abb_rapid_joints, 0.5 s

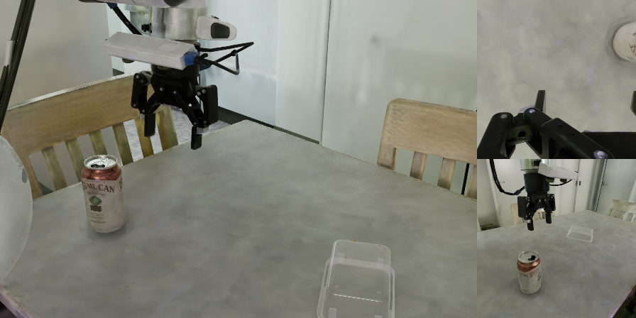R joints 34 22 -5 -111 5 128 10, 507 306 160, -12 -1 -99, -26 97 2, 88. Camera -35 -377 538, 65 63 -43, 70 -71 0
MoveAbsJ [34.2,22.1,-4.5,-111.0,5.4,127.6,10.1], vmax, fine, tool0;
g_MoveTo 87.7;

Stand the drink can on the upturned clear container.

MoveAbsJ [42.3,16.9,0.7,-118.7,-1.1,136.2,4.9], vmax, fine, tool0;
g_MoveTo 88.2;
